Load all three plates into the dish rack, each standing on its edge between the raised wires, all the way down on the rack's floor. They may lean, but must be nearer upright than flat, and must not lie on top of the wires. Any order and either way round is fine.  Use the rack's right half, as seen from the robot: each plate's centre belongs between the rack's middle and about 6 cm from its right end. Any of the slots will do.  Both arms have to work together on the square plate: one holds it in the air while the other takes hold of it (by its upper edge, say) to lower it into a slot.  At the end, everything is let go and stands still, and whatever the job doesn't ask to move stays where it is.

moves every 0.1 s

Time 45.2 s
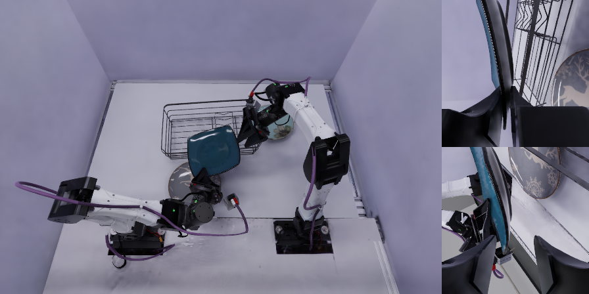C560 R518691362422559479559580509045 L489698340536519591516595474006

R482502498499500505500
R484501498499501504500
R485500497499500504500
R485499496500500503500
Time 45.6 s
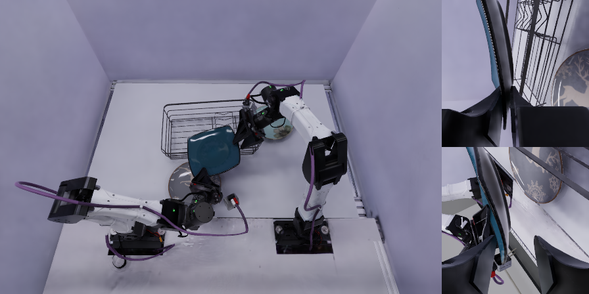C560 R515693362421558479558581508045 L489698340536519591516595474006

R486498496500500503500
R486498495500500503500
R487497495500500503500
R490495496501500503500
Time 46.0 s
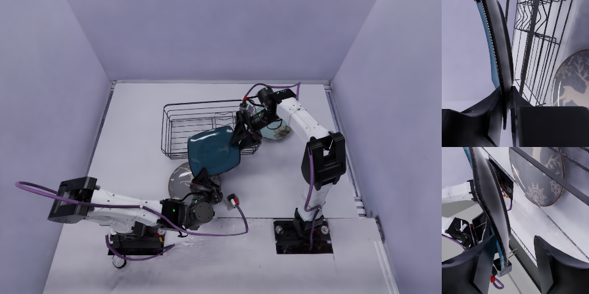C560 R513695362421558479558581508045 L489698340536519591516595474006

R492492496501500503500
R494491496501500503500
R495491496501499503500
R495491495501499503500
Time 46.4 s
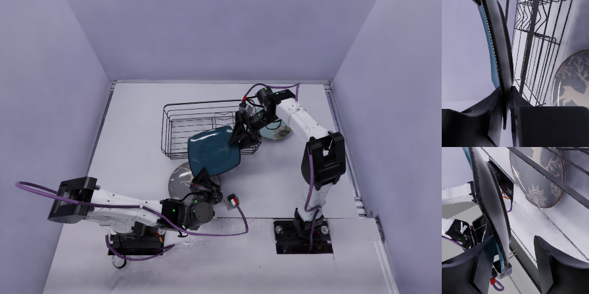C560 R512696362421558480558581507045 L489698340537519591516595473006

R495491495501499503500
R496491495
R497491496
R499492497
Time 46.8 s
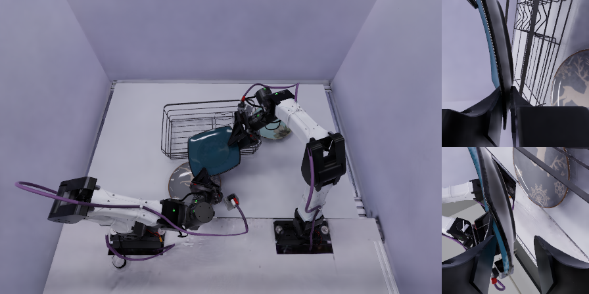C560 R511694361420557479556582508045 L489698340537519591516595473006

R500495499
hold
hold
R500502501
R500502501
hold
hold
R500502501
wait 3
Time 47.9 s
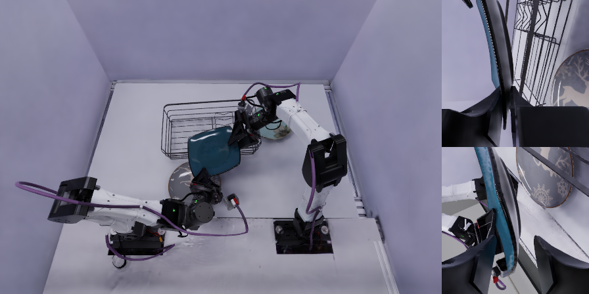C560 R511693361420556480555583509045 L489698340537519591516595473006

R500502501499500499460
R500502500499500499460
R500501501499500499466
R500501500499500500494
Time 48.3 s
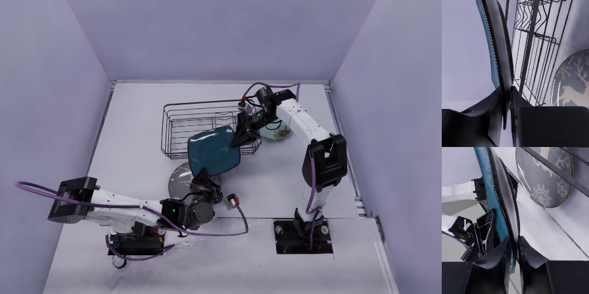C560 R511693361420556480555583509007 L489698340536519591517595473006

R500501500499500500494
R500501500499500500494
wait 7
L500499501500500500539
L500499501500500500539
L500500500500500500534
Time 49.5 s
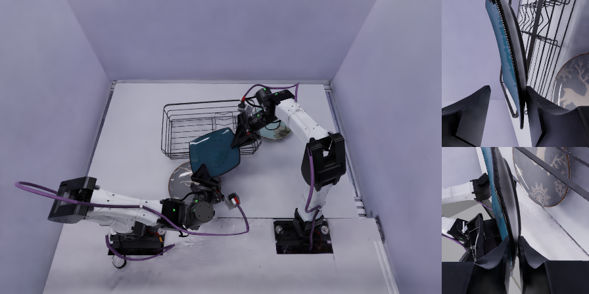C560 R511695361421557478557582506006 L490697340537518591518595474044

R499495500 L498505500
R499493500503500502495 L497506500
R499493500503500502495 L497506500
R499493500503500502495 L497506500
R499493500503500502495 L494504491
R499493500503500502495 L491502483
R500493499502500502495 L484499470
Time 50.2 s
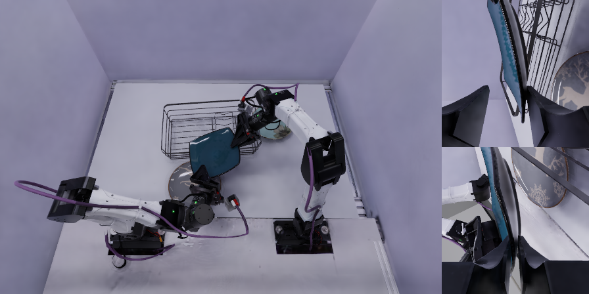C560 R511695362421558479558581507006 L490696337538518591518595474045

R500493498 L480496461
R500489497506498500495 L488497469493501497500
R499486497512496498495 L495500481488502493500
R500482498520493494495 L500503494480503487500
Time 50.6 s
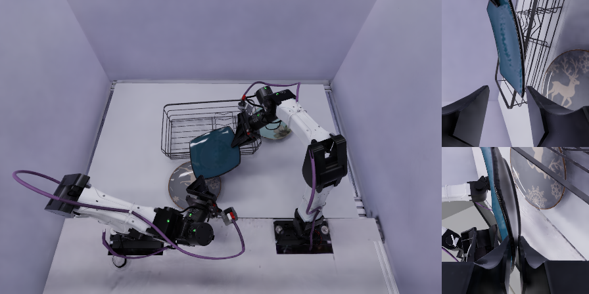C560 R512694362421559481558581511006 L490693327542519589523592469045

R499477499527490492495 L507502497473505481500
R501473500531488490495 L510499500469505477500
R503474500533488488495 L510499502467504477500
R506476499533488485495 L505500506468502478500
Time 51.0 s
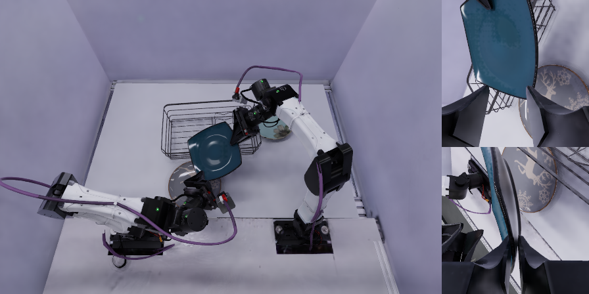C560 R510686360429570492561567542006 L491688329550529582546571447045

R508479500533489484495 L501501508469500479500
R510479502533489483495 L494502512471498480500
R511478504534489483495 L489501514472496481500
R512475507535489482495 L484500516473493481500
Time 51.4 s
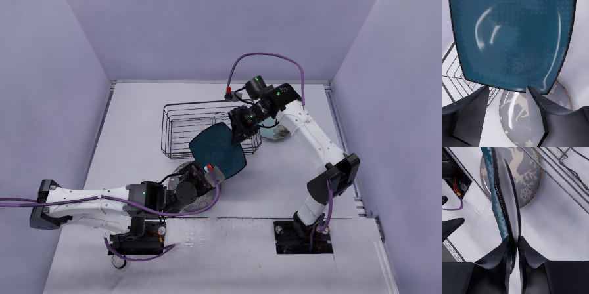C560 R512680357440580504562543566006 L488684337551535578565544438045

R512473509537489482495 L481500517474492481500
R513470511538489483495 L478500516476490480500
R514468513539490483495 L476500515477490480500
R515465517540490483495 L474499513478489479500
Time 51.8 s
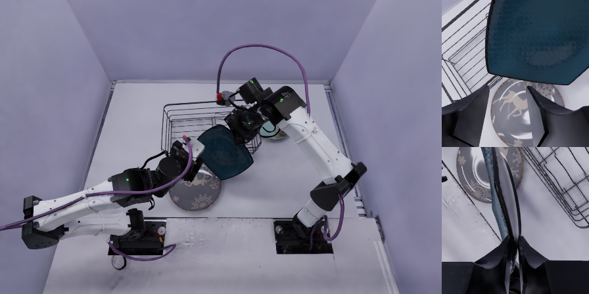C560 R513673354450585518553513583006 L479680346546538580582517445045

R514462520541491483495 L474496512479488479500
R513460523542492483495 L473495510480488477500
R512459525542493482495 L473494508481488476500
R510460528542493481495 L472492505482488474500
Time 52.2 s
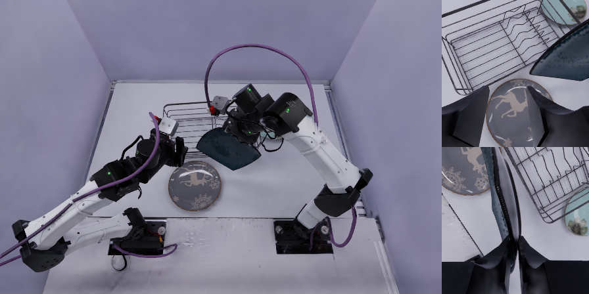C560 R515665352458584535539482590006 L467675354538539584592491462045

R509459531543494480495 L473489503484488473500
R505466535542495478495 L474485501485488471500
R503470537541497475495 L475484500487488470500
R497483541538499472495 L476484497488489470500
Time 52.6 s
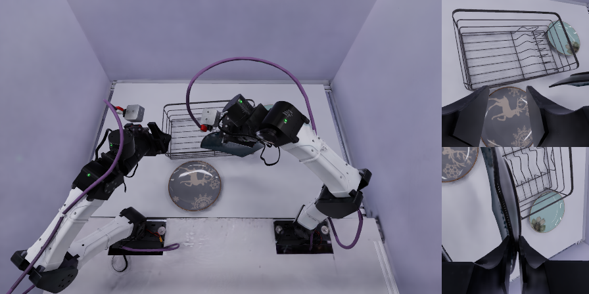C560 R515661352466580550518454587006 L453668358529535589592464484045

R492495544535500470495 L478484495490490471500
R489507545530503470495 L485489494492493475500
R487516544526504471495 L491493493493496479500
R490513540523505476495 L499498492493500484500
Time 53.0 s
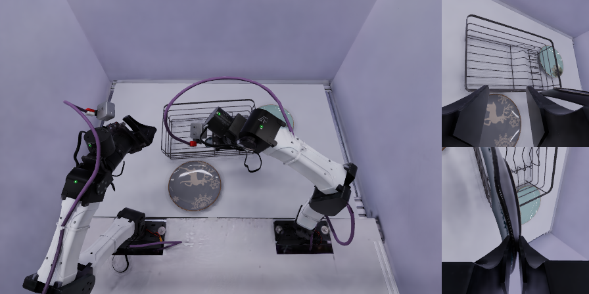C560 R512667356481580558498441581006 L444662358522531592583444499045

R493506536522506481495 L502500493494501487500
R497495532521506488495 L506501494495503491500
R500489530520507491495 L509503494495505494500
R501487528519507492495 L509504494495505495500
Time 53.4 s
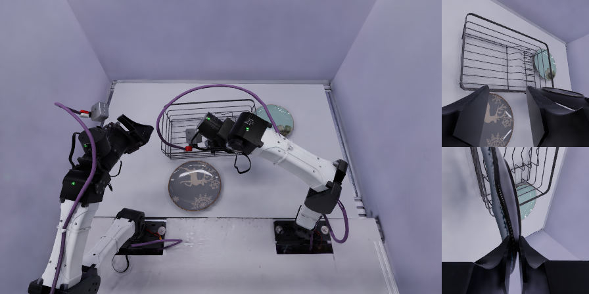C560 R510670358486579559493439579006 L443661358522531593579439501045

R502487527518508493495 L509505495495505496500
R503488526518508493495 L508505495496504497500
R502487526518507493495 L508505496496504497500
R503487525517507493495 L506505496496504498500
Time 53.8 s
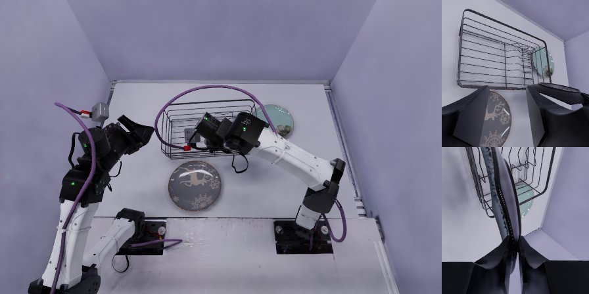C560 R509671360487578562492437577006 L444662357525532592578437501045

R506486521516507494495 L505504497497503498500
R510484517514507495495 L503503499
R513482513513507496495 L501502500
R514484510511506496495
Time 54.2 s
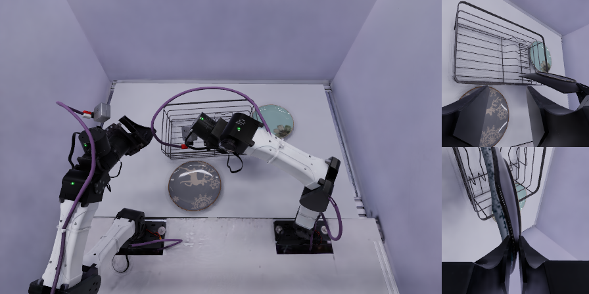C560 R508670363490574566492433574006 L445662356528533590577436500045

R513486508509505497495
R511488506507504497495
R509490504505503498495
R507492503504503499495
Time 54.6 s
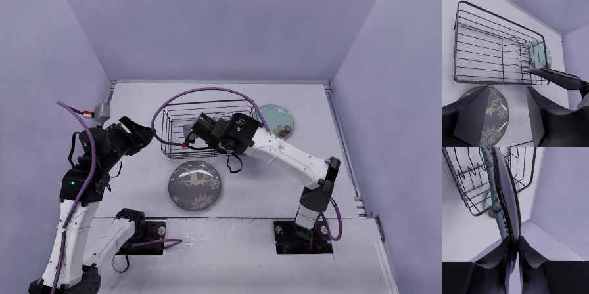C560 R510668365494571571492429570006 L445662356528534590577436500045

R505494501502502500495
R504495500
R502497499
R502498498
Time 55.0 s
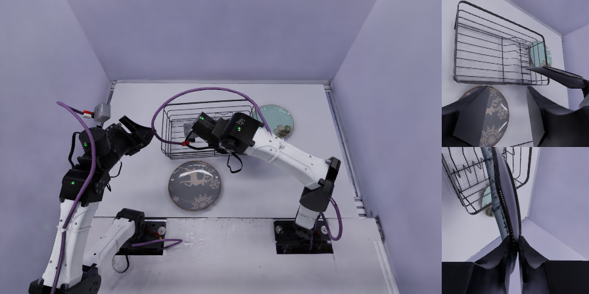C560 R510667365495569572493428569006 L445662356528534590577436500045

R502499498
R502500498
R502500499
hold
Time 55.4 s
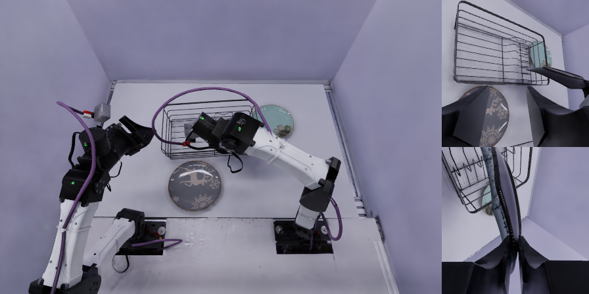C560 R511667365495570572492428569006 L445662356528534590577436500045

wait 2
R496511496497499502495
R492523494493498504495
R490534493491498505495
R486545492489497505495
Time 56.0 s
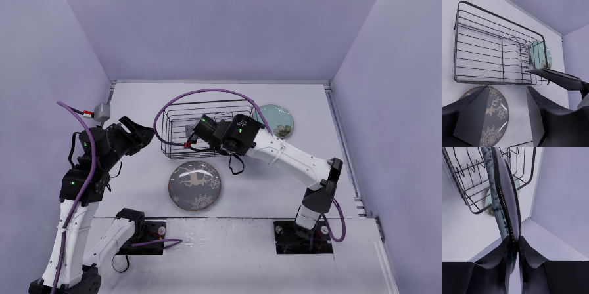C560 R511670364495571570493429571006 L445662356528534590577436500045

R485550496490497505495
R485550500492497505495
R487547503494498506495
R488542504496498506495
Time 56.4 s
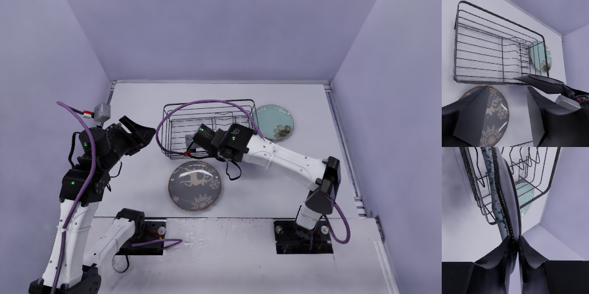C560 R509683363494575566492434574006 L445662356528534590577436500045

R489529504497498506495
R490526505498498506495
R491524504498498505495
R493525504497498504495
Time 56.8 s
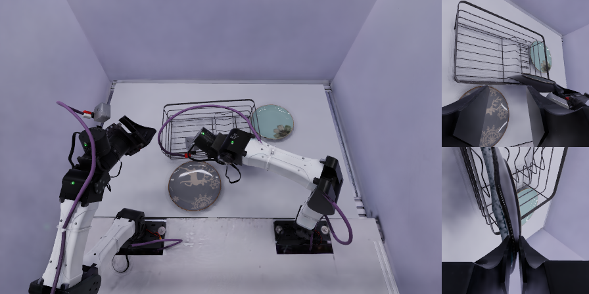C560 R508689364492574567494433574006 L445662356528534590577436500045

R494525503496498503495
R494523503496497502495
R494522503497497502495
R494521502497497502495
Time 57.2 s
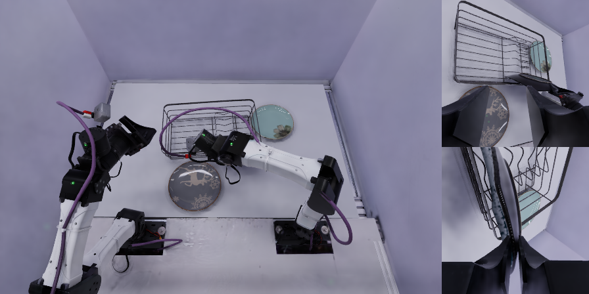C560 R508693365492574567495433574006 L445662356528534590577436500045

R494521502496497502495
R495520502496497501495
R495520502496497501495
R495520501496496501495
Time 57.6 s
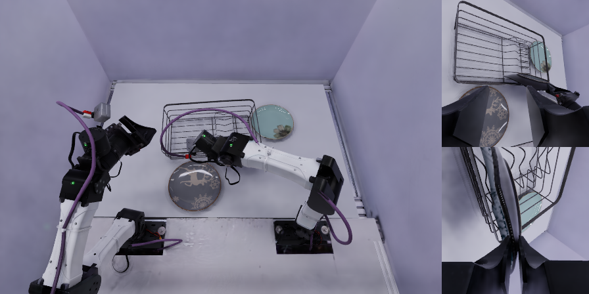C560 R508695366491574567496432574006 L445662356528533590577436500045

R495519500496496500495
R495516500496496500495
R495514500496497501495
R496513500496497501495
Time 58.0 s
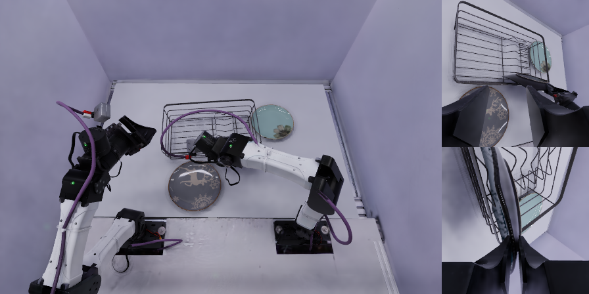C560 R508696366491574567496432574006 L445662356528533590577436500045

R496514500496497500495
R496513499496497500495
R497510499497497500495
R497506499
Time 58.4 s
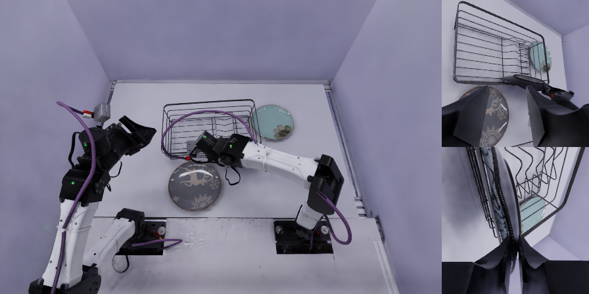C560 R507698366489575565495434575006 L445662356528533590577436500045

R498504500
R499502499
R500502499
R500502499
R500502499
R500502499
R501502499
R501502499
R500502499
hold
R500502499
R501502500500500499523
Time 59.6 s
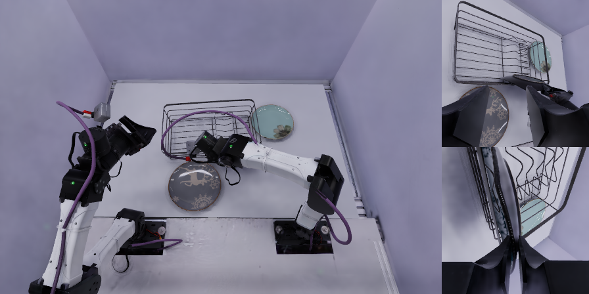C560 R507699366488575565494435575006 L445662356528533590577436500045

R500502500500500499523
R501502499499500499521
R503503498
R503503498
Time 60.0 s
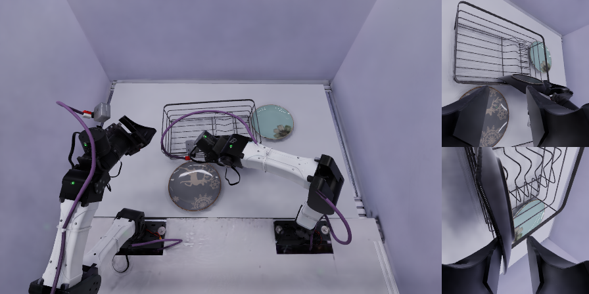C560 R506698366487575565495434575028 L445662356528533590577436500045

R503503498
R503503498
R503500493
R504497488
R505485484499501500500
R506472480500502502500
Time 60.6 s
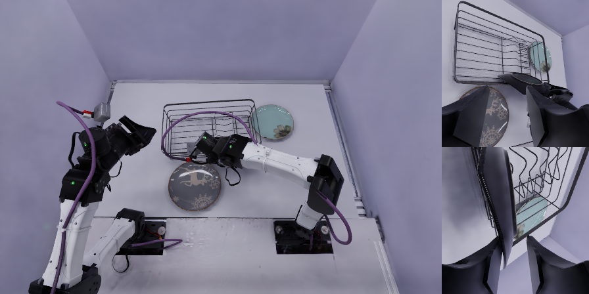C560 R508699364490577564493436576028 L445662356528533590577436500045

R509458485500506508500
R513447492500509514500
R523450506498516522500
R529456516496521527500
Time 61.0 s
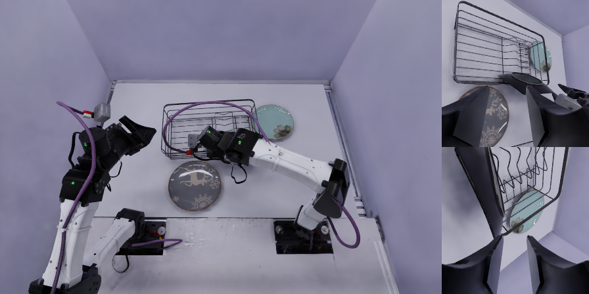C560 R511685364486574566508435575028 L445662356528533590577436500045

R536473525491525530500
R534484527489527533500
R531499527486527534500
R529507526484527535500
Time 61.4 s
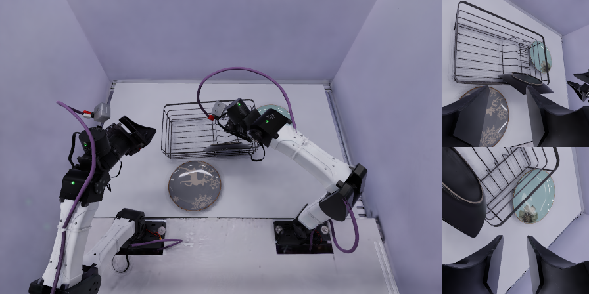C560 R527681374487575564547447571028 L445662356528533590577436500045

R527517526483527535500
R525525525482527535500
R525534523481526534500
R524539521481526534500
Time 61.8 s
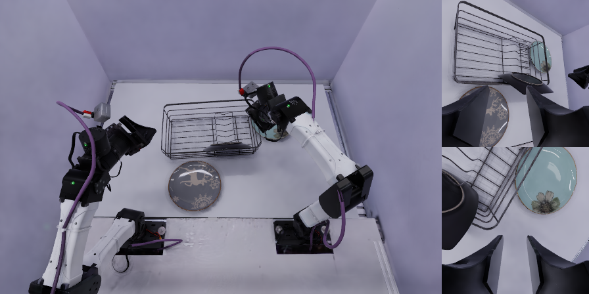C560 R542688383486580558580475555028 L445662356528533590577436500045

R524542521481526535500
R523545521481526535500
R523543520482526536500
R524540520484526537500
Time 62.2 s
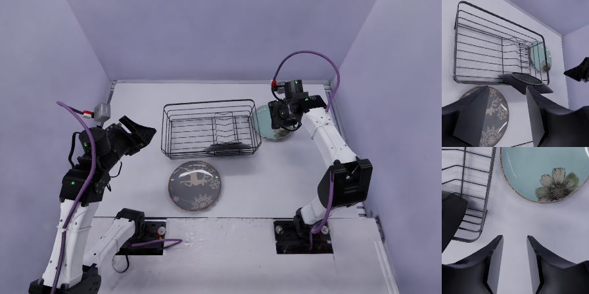C560 R557701389480585549596507527028 L445662356528533590577436500045

R525536519486525538500
R526534519488525539500
R526533517490525540500
R525532516492525541500
